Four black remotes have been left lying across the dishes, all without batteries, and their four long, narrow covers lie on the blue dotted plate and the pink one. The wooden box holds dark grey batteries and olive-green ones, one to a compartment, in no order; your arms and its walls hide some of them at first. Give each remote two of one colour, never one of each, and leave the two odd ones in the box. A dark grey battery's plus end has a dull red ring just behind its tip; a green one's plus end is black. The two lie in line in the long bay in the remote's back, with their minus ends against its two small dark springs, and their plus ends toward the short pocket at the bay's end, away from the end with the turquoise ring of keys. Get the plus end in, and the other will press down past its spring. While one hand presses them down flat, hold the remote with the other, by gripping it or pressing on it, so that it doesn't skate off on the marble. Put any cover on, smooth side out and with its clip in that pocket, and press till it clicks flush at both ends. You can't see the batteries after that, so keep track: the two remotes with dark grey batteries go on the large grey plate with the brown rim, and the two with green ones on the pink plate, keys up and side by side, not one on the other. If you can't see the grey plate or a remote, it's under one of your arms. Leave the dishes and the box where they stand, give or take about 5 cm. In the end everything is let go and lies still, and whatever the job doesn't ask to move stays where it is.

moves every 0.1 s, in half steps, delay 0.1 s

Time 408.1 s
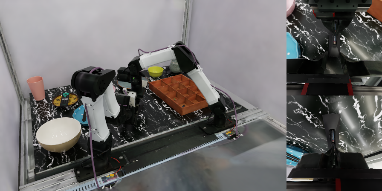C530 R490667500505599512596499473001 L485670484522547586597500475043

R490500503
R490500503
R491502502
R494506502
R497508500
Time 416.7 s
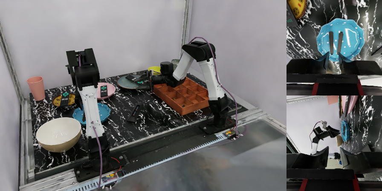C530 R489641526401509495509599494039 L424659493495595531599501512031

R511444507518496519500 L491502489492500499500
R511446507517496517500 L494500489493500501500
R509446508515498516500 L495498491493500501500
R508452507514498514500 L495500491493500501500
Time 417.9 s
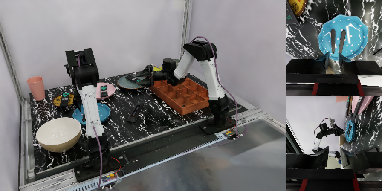C530 R491633526400500493500600502039 L423659491495596527599502511031

R500506503
R498506501
R498508501
R500508500
R500508500
R500508500
R500506500
R500506500 L495514504500498500500
R500506500 L490528503503496500500
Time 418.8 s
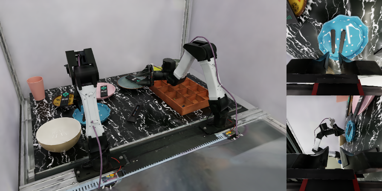C530 R490633526400500493500600501039 L423660491495596527599502511031

R500506500 L490540503
R500504500 L493546503
R500504500 L500542497
L503540497
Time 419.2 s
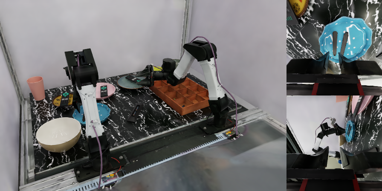C530 R490633526400501493501600501039 L421664492494596528599502513031

L503534497
L503532497
L505534493
L505534493
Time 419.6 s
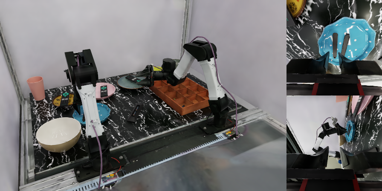C530 R490633526400501493501600501039 L421666492494596529599503513031

L507532489496500498500
L507530489
L508524488
L507520489
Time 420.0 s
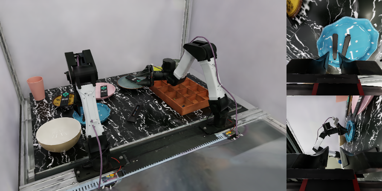C530 R490633526400501493501600501039 L421668492494596528599502513031

L507518489
L507518489
L507516489
L505514491
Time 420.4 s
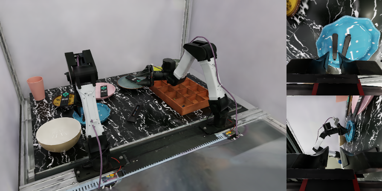C530 R490633526400501493501600501039 L422670491494596528599502513031

L505508496
L503506497
L503506497
L503506497
L503506497
L503506497
L503506497
L503506497
L503506497
L503506497
L502504499
L500502500
L500502500499500498476
L500502500499500498476
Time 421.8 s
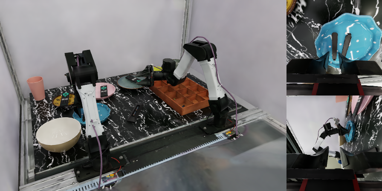C530 R490634526400501493501600501039 L422670491495596528599502513023

L500502500497500500483
L499502498497500500491
L499502498497500500491
L500502497497500500491
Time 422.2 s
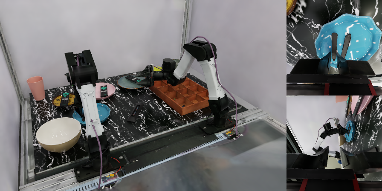C530 R490634526400501493501600501039 L422670491495596528599502513016

L500488500
L498474501
L498446504
L497418505
L497398505
L500392500
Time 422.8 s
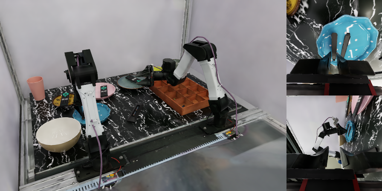C530 R490634526400501493501600501039 L421663493495596526599502513016

L523398500505498491490
L544402503509496480490
L563410514516494466490
L576418521520492455490
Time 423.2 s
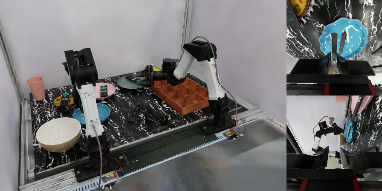C530 R490634526400501493501600501039 L424656493503597525599493514016

L585426526524490447490
L591428529526490446490
L592428534527490445490
L591428537527490442490
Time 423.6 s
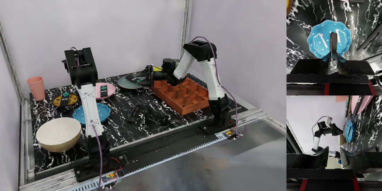C530 R490634526400501493501600501039 L433654496521593531595473518016

L591428537527488442490
L593430538529488440490
L593434535529490440490
L591430537530490442490
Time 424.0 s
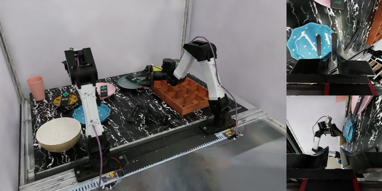C530 R490634526400501493501600501039 L443652499540583538583449522016

L592424541533490442490
L592418544535492441490
L592416544535492441490
L589414546536492440490
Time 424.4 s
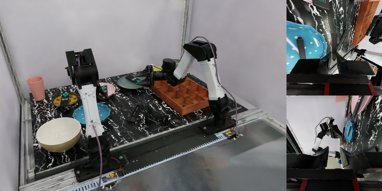C530 R490634526400501493501600501039 L454650503556568547567429524016

L588414545537494441490
L587408543537494441490
L582402544539494443490
L581398545540494442490
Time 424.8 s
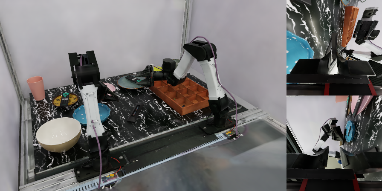C530 R490634526400501493501600501039 L466650507567550556544414524016

L574396543541496446490
L564396538541498452490
L555406533537500460490
L538424521529502469490
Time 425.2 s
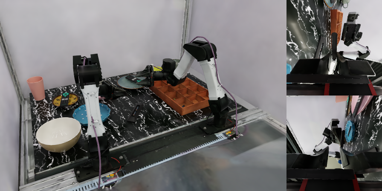C530 R490634526400501493501600501039 L475643513571527565523404515016

L531436513524502475490
L528442509521502478490
L528448506520504481490
L529456504517502483490
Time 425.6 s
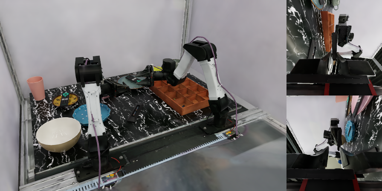C530 R490634526400501493501600501039 L478640515573515567511401510016

L527460504516502485490
L527458504516500485490
L524460504517500486490
L517464502515500490490
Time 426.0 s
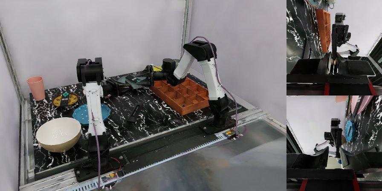C530 R490634526400501493501600501039 L482639516574508566504400508016

L511466501513500494490
L507466499513500497490
L507470499512500498490
L506472498510500500490
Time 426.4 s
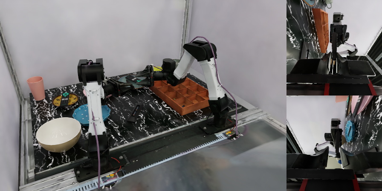C530 R490634526400501493501600501039 L482638516574505567502400506016

L506474498510500500490
L506478498507500499490
L506480498507500499490
L503482497
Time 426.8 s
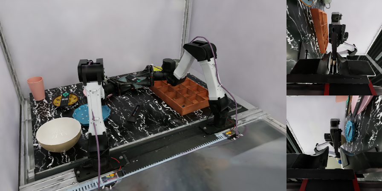C530 R490634526400501493501600501039 L483636516574504567501400504016

L500484497
L499488498
L499488498
L498490501
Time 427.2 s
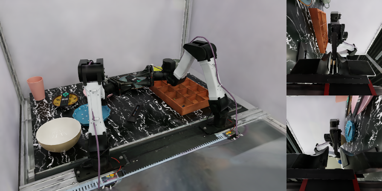C530 R490634526400501493501600501039 L483635516574503567501400503016

L498494501
hold
hold
hold
